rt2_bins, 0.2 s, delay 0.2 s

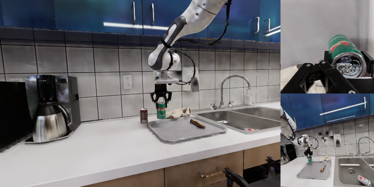R 611 133 138, -1 0 -100, 8 100 0, 58. Camera -58 426 282, 97 -23 -7, -23 -97 -4

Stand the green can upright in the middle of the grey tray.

0 118 108 128 128 128 122 203
